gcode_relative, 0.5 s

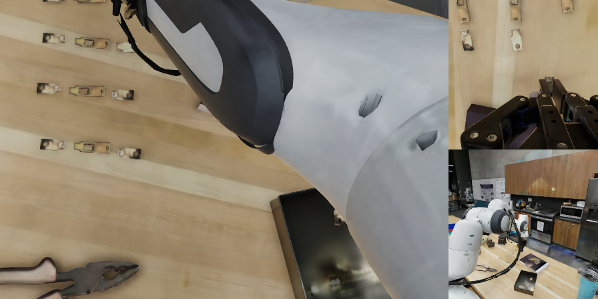R 656 61 47, -1 3 -100, 99 -13 -2, 11. Camera 297 206 695, 27 -27 -92, -7 -96 26

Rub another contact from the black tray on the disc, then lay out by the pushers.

G91 G1 X13.9 Y34.3 Z-26.5 A0.1 B0.6 C6.5 S0.0
